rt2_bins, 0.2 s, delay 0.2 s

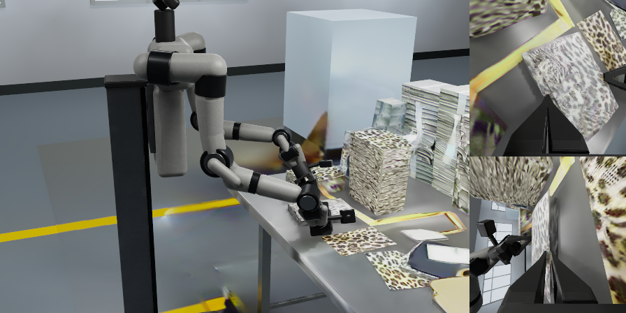R 503 -165 34, 48 78 -39, 0 -45 -89, 8. L 532 -21 38, 39 -46 -80, -47 -84 26, 0. Base. Camera -118 -1677 834, 20 92 -34, 98 -21 0

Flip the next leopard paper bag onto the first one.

0 128 128 128 128 128 128 186 128 128 128 128 128 128 255 128 128 128
